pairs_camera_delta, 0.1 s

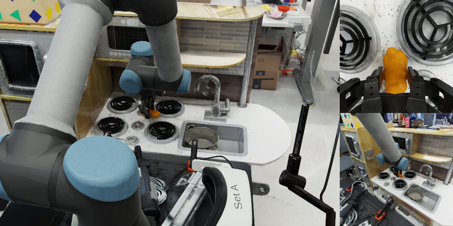R -81 -7 1321, 5 73 68, -31 66 -69, 37. Camera 786, 0 -83 -56

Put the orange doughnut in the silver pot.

position x=+1 y=-13 z=-22 rotation rx=+0.0 ry=+0.3 rz=+0.2 grip=-37
